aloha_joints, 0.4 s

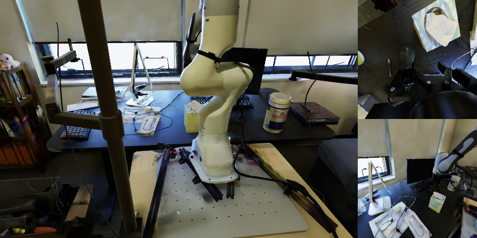R joints 6 5 -15 -147 2 152 15, 448 -74 153, 0 0 -100, 42 91 0, 77. Camera -666 205 628, 87 -9 -48, -11 -99 0
[0.097, 0.079, -0.256, -2.559, 0.042, 2.648, 0.263, 0.88]

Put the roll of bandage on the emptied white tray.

[0.265, 0.075, -0.132, -2.518, 0.015, 2.606, 0.525, 0.88]
